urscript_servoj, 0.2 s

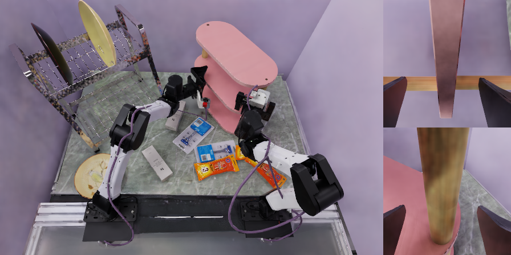R joints 26 78 34 50 52 -8, 383 -270 242, 89 -44 7, -44 -89 5, 87. L joints -29 136 96 38 31 91, 561 -72 190, 50 -87 -2, -2 1 -100, 87. Camera -172 13 941, 52 -2 -85, -1 -100 2
servoj([0.4463, 1.3604, 0.5933, 0.8813, 0.9074, -0.1394]) # right
rq_move(0) # right
servoj([-0.5148, 2.3822, 1.6817, 0.6667, 0.5336, 1.5826]) # left
rq_move(0) # left

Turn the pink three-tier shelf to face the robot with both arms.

servoj([0.4331, 1.3676, 0.6104, 0.8952, 0.8946, -0.1276]) # right
servoj([-0.5178, 2.3878, 1.6843, 0.6615, 0.5151, 1.5809]) # left
